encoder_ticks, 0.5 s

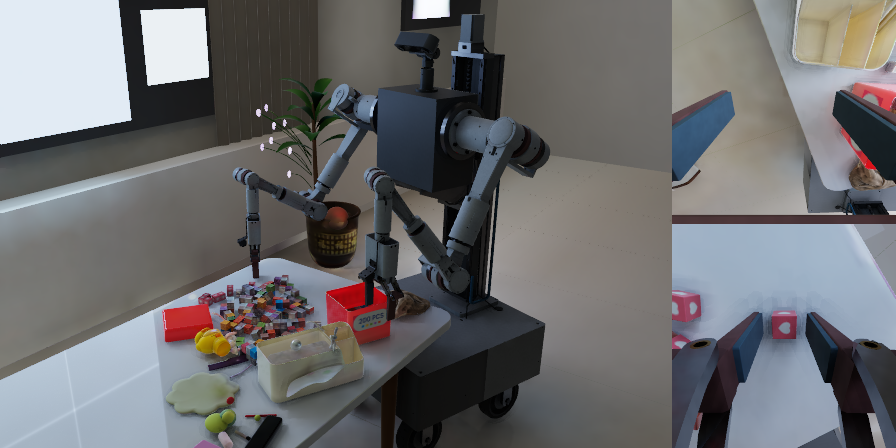R joints 123 -82 -94 -89 11 121 30, 447 -311 25, 1 1 -100, -43 -90 -1, 37. L joints -119 -89 103 -115 -12 142 -18, 469 392 183, 1 0 -100, -3 -100 0, 78. Camera 1330 1483 915, -52 -78 -34, -83 56 0
3450,1112,974,1033,2170,3425,2394,37,691,1040,3215,744,1908,3661,1839,78

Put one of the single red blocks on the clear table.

3457,1112,976,1025,2171,3443,2394,16,691,1040,3215,744,1908,3661,1839,78
